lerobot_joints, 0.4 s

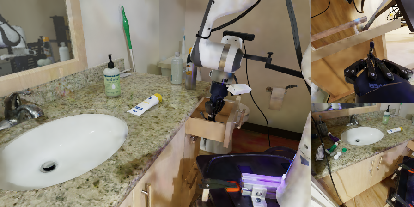R joints -68 29 -16 -131 39 150 -67, 490 58 -84, -8 17 -98, -60 78 18, 12. Camera -318 382 356, 91 -9 -40, -10 -100 0
{"j1.pos": -67.6, "j2.pos": 29.4, "j3.pos": -16.0, "j4.pos": -130.6, "j5.pos": 39.2, "j6.pos": 150.4, "j7.pos": -67.2, "grip.pos": 14}

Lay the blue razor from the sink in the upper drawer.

{"j1.pos": -76.9, "j2.pos": 34.8, "j3.pos": -8.9, "j4.pos": -125.9, "j5.pos": 42.5, "j6.pos": 146.4, "j7.pos": -87.8, "grip.pos": 0}
